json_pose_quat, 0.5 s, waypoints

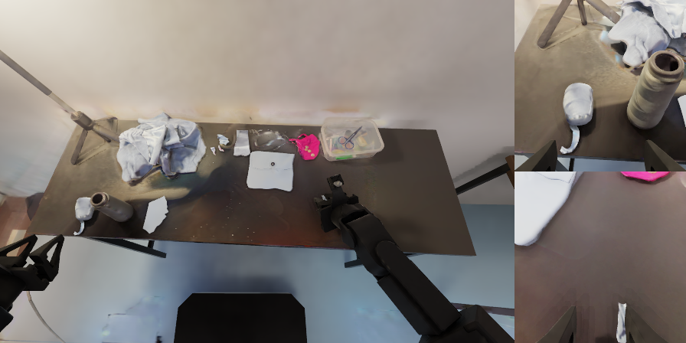R 442 -263 28, 65 28 -70, 38 -92 -1, 30. L 308 357 149, 87 1 -50, 1 -100 0, 55. Camera 229 -97 659, 43 2 -90, 1 -100 -2
{"right": {"position": [0.442, -0.263, 0.028], "rotation": [0.080, -0.905, -0.179, -0.377], "gripper": 0.030}, "left": {"position": [0.308, 0.357, 0.149], "rotation": [0.004, -0.866, -0.004, -0.500], "gripper": 0.055}}

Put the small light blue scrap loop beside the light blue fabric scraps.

{"right": {"position": [0.445, -0.279, 0.005], "rotation": [0.073, -0.907, -0.178, -0.376], "gripper": 0.032}, "left": {"rotation": [0.003, -0.866, -0.005, -0.500], "gripper": 0.056}}
